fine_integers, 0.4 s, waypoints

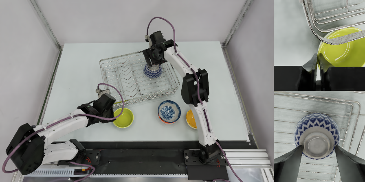R 515 -78 95, 47 20 -86, 38 -92 -1, 66. L 195 153 53, 48 -15 -86, 7 -97 21, 4. Camera -176 -5 945, 51 3 -86, 1 -100 -3
51499,-7838,9537,-28721,-5683,-7896,6611,19534,15262,5300,28573,1838,7284,442

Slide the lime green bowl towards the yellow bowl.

50616,-8051,11816,-28775,-5681,-7958,6507,19123,14735,6547,28649,1583,7228,0
